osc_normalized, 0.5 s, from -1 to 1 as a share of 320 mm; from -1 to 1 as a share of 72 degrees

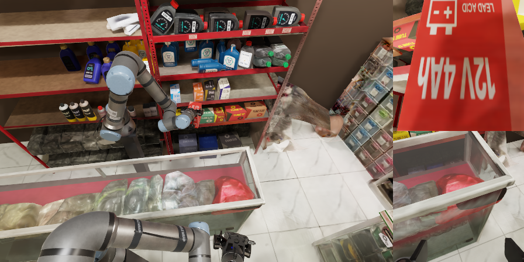R 567 -397 165, 23 63 -74, 94 -34 0, 88. L 495 424 102, 30 80 -51, -94 34 -2, 84. Camera 395 -570 1141, 7 61 -79, 99 -12 0

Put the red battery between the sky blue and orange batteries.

[0.000, 0.000, 0.000, 0.000, 0.000, 0.000, -1.00, -0.047, 0.328, -0.085, 0.010, 0.011, 0.175, 0.01]
